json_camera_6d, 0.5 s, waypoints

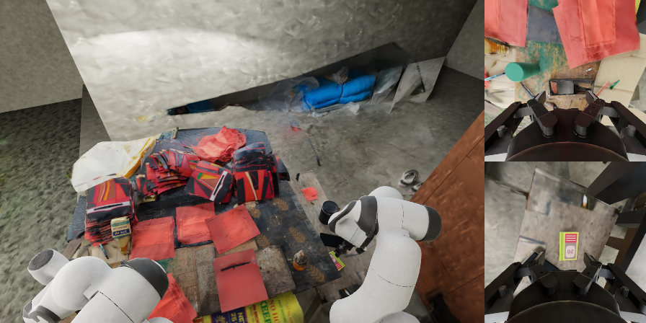R 528 475 1289, -12 77 63, -87 23 -44, 85. L -604 532 960, 0 73 68, 42 62 -66, 85. Camera 1194, 0 -73 -69
{"right": {"position": [0.528, 0.475, 1.289], "rotation": [0.486, 0.598, -0.638, -0.866, 0.230, -0.444], "gripper": 0.085}, "left": {"position": [-0.604, 0.532, 0.960], "rotation": [0.910, -0.283, 0.304, 0.415, 0.623, -0.663], "gripper": 0.085}}

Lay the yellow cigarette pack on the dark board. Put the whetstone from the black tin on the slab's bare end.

{"right": {"position": [0.517, 0.514, 1.320], "rotation": [0.479, 0.602, -0.639, -0.870, 0.225, -0.440], "gripper": 0.085}, "left": {"position": [-0.625, 0.569, 0.984], "rotation": [0.897, -0.302, 0.324, 0.443, 0.615, -0.652], "gripper": 0.085}}
